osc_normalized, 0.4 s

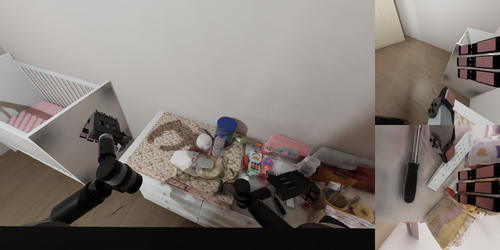R 412 -561 31, 67 -51 -54, -53 -84 13, 59, tips -29 91 161, -23 151 177, -29 173 153, -25 194 127. L 524 385 278, 40 -9 -91, -39 -92 -8, 61, tips -24 -98 158, -22 -160 172, -29 -182 148, -27 -201 120. Base. Camera 111 -2 862, 68 -1 -73, 0 -100 1

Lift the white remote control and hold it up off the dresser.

[0.004, 0.005, -0.023, 0.000, 0.000, 0.000, 0.01, 0.000, 0.000, 0.000, 0.000, 0.000, 0.000, 0.000, 0.000, 0.000, 0.000, 0.000, 0.000, 0.000, 0.000, 0.000, 0.000, 0.000, 0.000, 0.00, 0.000, 0.000, 0.000, 0.000, 0.000, 0.000, 0.000, 0.000, 0.000, 0.000, 0.000, 0.000, 0.000, 0.000, 0.000]
